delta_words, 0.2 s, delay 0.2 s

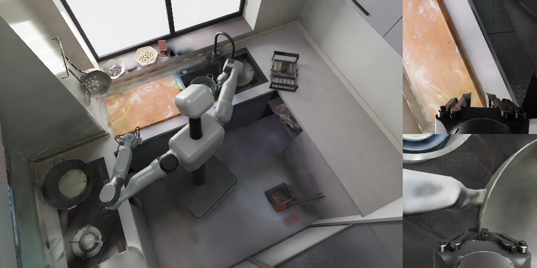R 278 1812 1263, 33 86 39, 34 -49 80, 7. L -496 1564 652, -18 85 49, -7 49 -87, 29. Camera 1776, 0 92 39, 100 0 0

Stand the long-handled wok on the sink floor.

R right 17 down 87 away 3 cw 1 tipright 1 close 7 L right 0 open 1
